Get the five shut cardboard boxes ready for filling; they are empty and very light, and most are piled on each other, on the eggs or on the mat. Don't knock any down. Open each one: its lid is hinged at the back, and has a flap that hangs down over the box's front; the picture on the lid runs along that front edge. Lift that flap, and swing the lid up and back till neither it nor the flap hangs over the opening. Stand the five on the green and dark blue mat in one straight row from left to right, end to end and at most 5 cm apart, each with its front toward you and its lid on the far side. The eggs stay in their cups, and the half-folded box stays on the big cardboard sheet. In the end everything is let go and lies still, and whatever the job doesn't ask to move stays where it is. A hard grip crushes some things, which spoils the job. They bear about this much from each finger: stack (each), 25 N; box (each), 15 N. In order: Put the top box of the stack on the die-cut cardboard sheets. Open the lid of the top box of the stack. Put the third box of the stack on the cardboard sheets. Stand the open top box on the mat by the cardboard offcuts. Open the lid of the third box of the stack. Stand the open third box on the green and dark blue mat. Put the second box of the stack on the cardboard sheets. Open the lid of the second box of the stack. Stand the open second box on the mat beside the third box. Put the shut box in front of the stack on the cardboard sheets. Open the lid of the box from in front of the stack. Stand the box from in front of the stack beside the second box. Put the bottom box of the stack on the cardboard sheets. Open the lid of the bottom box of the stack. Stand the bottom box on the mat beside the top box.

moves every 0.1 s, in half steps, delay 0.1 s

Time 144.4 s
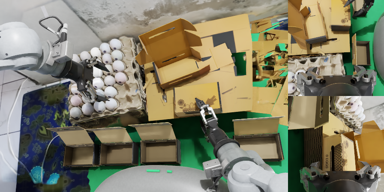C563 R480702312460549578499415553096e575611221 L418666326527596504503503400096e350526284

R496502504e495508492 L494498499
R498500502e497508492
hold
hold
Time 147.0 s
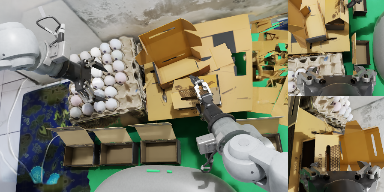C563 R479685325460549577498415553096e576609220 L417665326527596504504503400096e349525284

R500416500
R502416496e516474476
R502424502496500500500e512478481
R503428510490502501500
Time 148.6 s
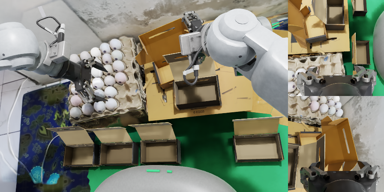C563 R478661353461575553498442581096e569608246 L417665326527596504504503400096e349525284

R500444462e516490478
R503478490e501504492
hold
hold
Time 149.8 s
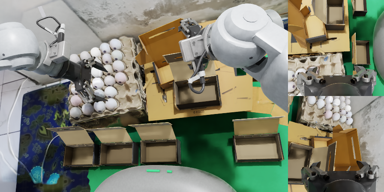C563 R478656342457580543482447583092e572604243 L417665326527596504504503400096e349525284

R518524460490468485494
R520526460490466485494
R522526462490466483494
R525526463492468483494
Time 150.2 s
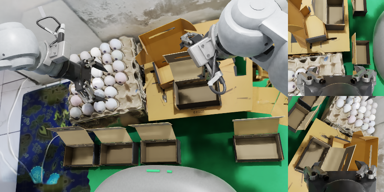C563 R481660332458587525456456578085e573600245 L417665326527596504504503400096e349525284

R523528468494466484494
R527530469494466482494
R532534479494468482494
R531536485496466482494
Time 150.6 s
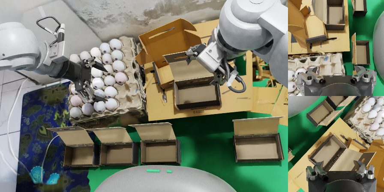C563 R487666325465593511432466565077e572598247 L417665326527596504504503400096e349525284

R533540491496466482494
R528540495498466482494
R526544501500466482494e489480533
R522546504500466482494e487474535
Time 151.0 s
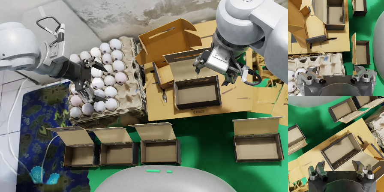C563 R493674324476597503414477545070e570598252 L417665326527596504504503400096e349525284

R524550504500466480494
R516552500500466482494
R504530500501480490494
R500526500501484492494e492478523
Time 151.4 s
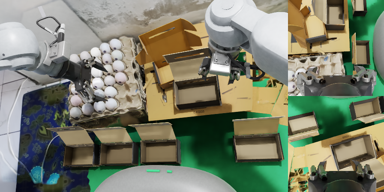C563 R498682325488599500403488523062e567595258 L417665326527596504504503400096e349525284

R504532502503478490494e490472525
R510534497501478488494
R506524495499488494494
R500516500502490496494
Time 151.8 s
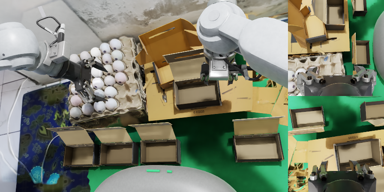C563 R498688325494600501401494509054e565593262 L417665326527596504504503400096e349525284

R502518500501490494494e494478517
R498518496502490496494e494472519
R506516499501490494494
R503516494499490494494
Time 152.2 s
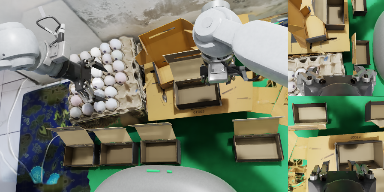C563 R499690326497600502400497502047e564590264 L417665326527596504504503400096e349525284

R500514498502492496494
R500514500502492498494
R500512496500494498494e495476515
R500506496500498498494e495474515
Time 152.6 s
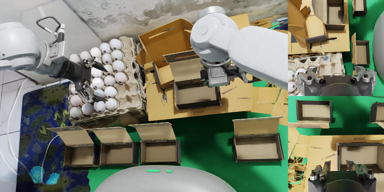C563 R499693325500600503400500496039e564590265 L417665326527596504504503400096e349525284

R506502499500498498494
R502504496498500500494
R500502500500500500494
R502502500500500500494
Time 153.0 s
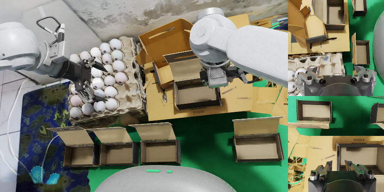C563 R499693325500600503400500495031e563587266 L417665326527596504504503400096e349525284

R500500500500500500495
hold
hold
hold
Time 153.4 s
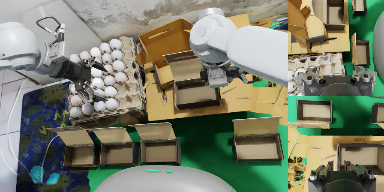C563 R499693325500600503400500495026e563587266 L417665326527596503504503400096e349525284

hold
R500508498500502500495
R500518496500502500495
R500524496498502500494
R500524496498502500494e491492511
R500524500500500500494e491488513
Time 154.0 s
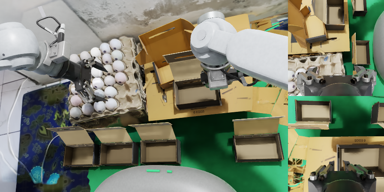C563 R499697325500600503400500497020e563588267 L417665326527596503504503400096e349525284

R504524500500500498494
R502524500500500498494
R500524500500500500494
R500514498500500500495e495494509
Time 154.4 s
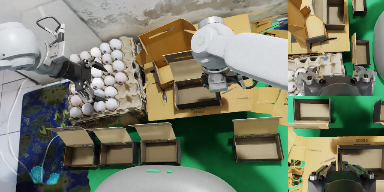C563 R499701325500600503400500497012e561588268 L417665326527596504504503400096e349525284

R502506500500500500495e497488506
hold
hold
R500500498
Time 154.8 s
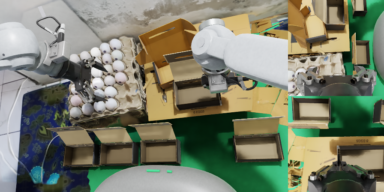C563 R499702325500600503400500497006e561586269 L417665326527596504504503400096e349525284

hold
R500492500500500500507
R500484500e499474508
R500474500e501466508
R500470500
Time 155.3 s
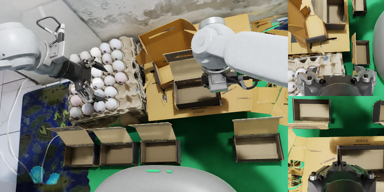C563 R499700325500600503400500497006e561584270 L417665326527596504504503400096e349525284

R498484498
R500494500
hold
hold
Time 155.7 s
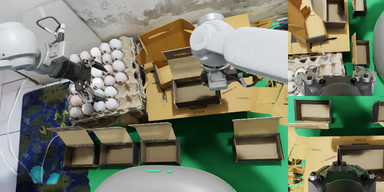C563 R499697325500600503400500497006e562581270 L417665326527596503504503400096e349525284

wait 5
R495494474
R493488446
R493490430498500500500
R495496428
R495502430
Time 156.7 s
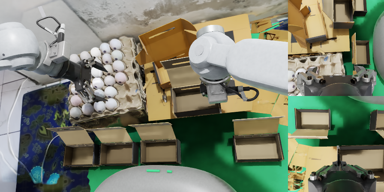C563 R498695315500600503400501497006e565581266 L417665326527596503504503400096e349525284

R497506428498502500500
R499514428
R499520432
R499530434
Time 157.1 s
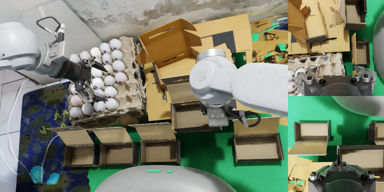C563 R497697301500600503400500498006e569582261 L417665326527596503504503400096e349525284

R500538438
R502546443496502500500
R503552449
R506558461e501540486
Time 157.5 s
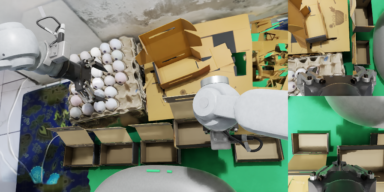C563 R497705290500600502400500499006e570586257 L417665326527596503504503400096e349525284

R507562465e499544486
R506564477
R505564485498504500500
R507568487
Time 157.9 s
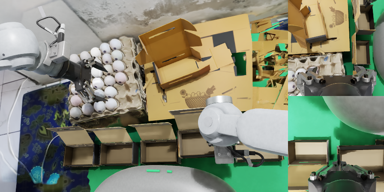C563 R498717284500600501400500499006e570593255 L417665326527596503504503400096e349525284

R507570491
R506564495
R504554498e484538500
R502544500e488532497
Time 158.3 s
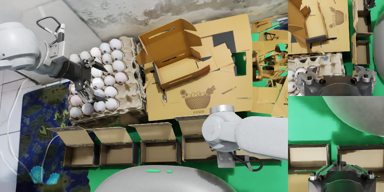C563 R499730282500600500400500500006e567599257 L417665326527596503504503400096e349525284

R500524500
R498518504
R499522506
R500522502
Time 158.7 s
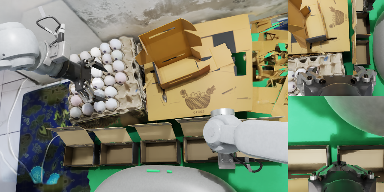C563 R499736282500600500400500500006e565603256 L417665326527596503504503400096e349525284

R500518502
R500516500
R500516500
R502516500
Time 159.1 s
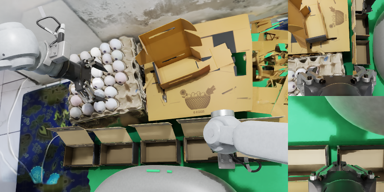C563 R499739282500600500400500500006e564605257 L417665326527596503504503400096e349525284

R502514500
R500512500
R500508500
R500504498
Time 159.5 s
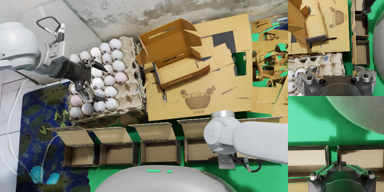C563 R499741282500600500400500500006e563606257 L417665326527596503504503400096e349525284

hold
hold
R500502500500500498514
R500502500500500498512
R500466500500500500509
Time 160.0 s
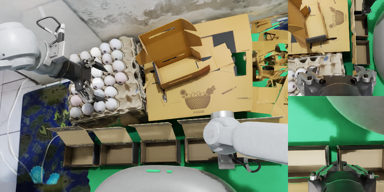C563 R499741282501600500400501500012e563605257 L417665326527596503504503400096e349525284

R502430500
R510400501
R518388500
R532386499500502502540e553446443
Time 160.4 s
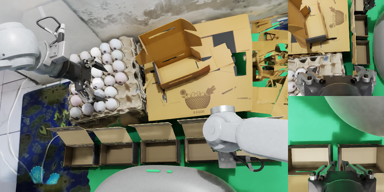C563 R501727281501600500400501500017e568598254 L417665326527596503504503400096e349525284

R536386498500502502540e552448433
R540386500502502500540
R539384504502500500540
R538386500502500500538
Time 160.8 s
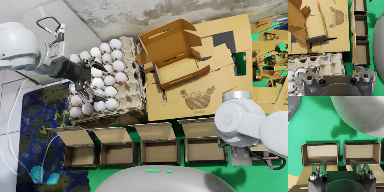C563 R508704280501600499400501501066e578587242 L417665326527596503504503400096e349525284

R538386502502500500524
R522434502502500500510
R509478507e506500479
Re501508492
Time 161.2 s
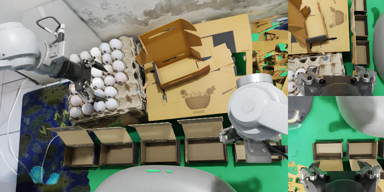C563 R514687280501600499400501501096e583578232 L417665326527596503504503400096e349525284

R500496502
hold
hold
hold
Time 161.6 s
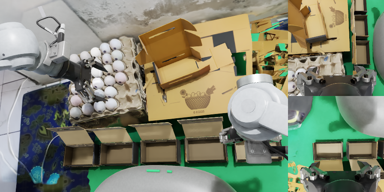C563 R514687280501600500400501501096e583579232 L417665326527596503504503400096e349525284

hold
hold
hold
hold
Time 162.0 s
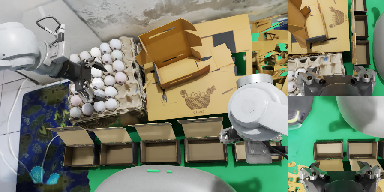C563 R514687280501600500400501501096e583579232 L417665326527596503504503400096e349525284

hold
hold
hold
hold
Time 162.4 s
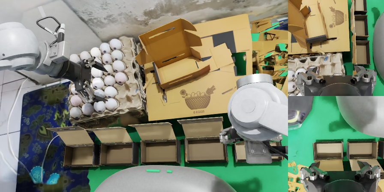C563 R514687280501600500400501501096e583579232 L417665326527596503504503400096e349525284

hold
hold
hold
hold
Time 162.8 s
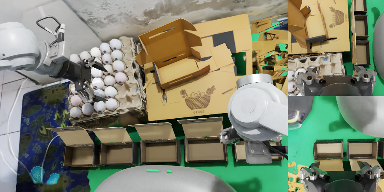C563 R514687280501600500400501501096e583579232 L417665326527596503504503400096e349525284

done
